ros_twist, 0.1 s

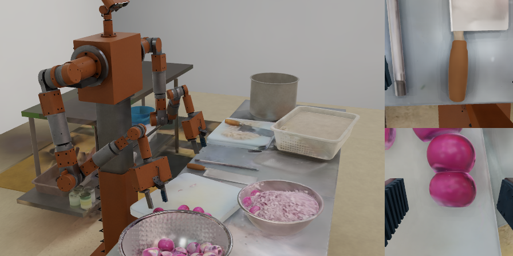R 344 -297 76, 28 -12 -95, -42 -91 -1, 63. L 350 185 115, 27 -2 -96, -3 -100 1, 87. Camera 988 -1677 933, -32 88 -34, 94 34 0

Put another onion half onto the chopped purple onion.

right_twist: {linear: {x: 0.008, y: 0.002, z: -0.043}, angular: {x: 0.00, y: 0.00, z: 0.00}}
right_gripper: {position: 0.064}
left_twist: {linear: {x: 0.000, y: 0.000, z: 0.000}, angular: {x: 0.00, y: 0.00, z: 0.00}}
left_gripper: {position: 0.088}
